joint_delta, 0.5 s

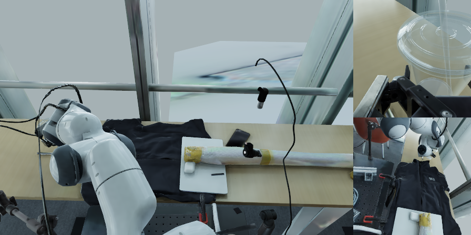R joints 33 77 17 -51 128 170 25, 655 598 66, 51 74 -45, 83 -56 1, 75. Camera -135 -38 978, 71 4 -70, 5 -100 0

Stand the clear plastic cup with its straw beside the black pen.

R499514502516507486500461
